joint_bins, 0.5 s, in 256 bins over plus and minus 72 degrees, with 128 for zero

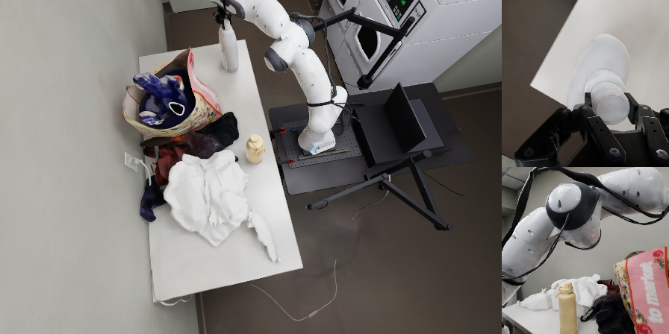R joints -43 43 -30 -54 19 94 -12, 375 -646 295, 0 -1 -100, 84 55 -1, 45. Camera 465 471 1196, -6 -29 -95, -98 20 0

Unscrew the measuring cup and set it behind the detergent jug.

129 126 128 126 127 129 128 13
